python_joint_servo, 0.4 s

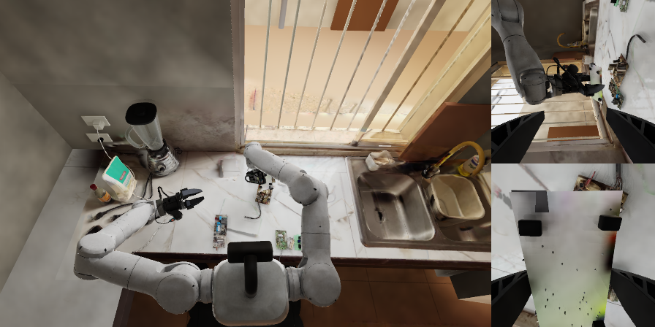R joints 16 -85 -43 -58 3 -48 64, 544 -101 90, 9 -25 -96, -7 96 -26, 73. L joints 149 18 -107 -94 41 -37 62, 398 203 193, 32 -95 -1, 2 2 -100, 82. Camera -120 23 1229, 55 -2 -83, -3 -100 1
right.servo_j([0.277, -1.482, -0.755, -1.020, 0.061, -0.834, 1.122])
right.gripper.move(0.073)
left.servo_j([2.595, 0.308, -1.867, -1.642, 0.722, -0.647, 1.080])
left.gripper.move(0.082)

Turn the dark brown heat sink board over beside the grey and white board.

right.servo_j([0.353, -1.082, -0.606, -1.436, -0.125, -0.712, 0.693])
right.gripper.move(0.043)
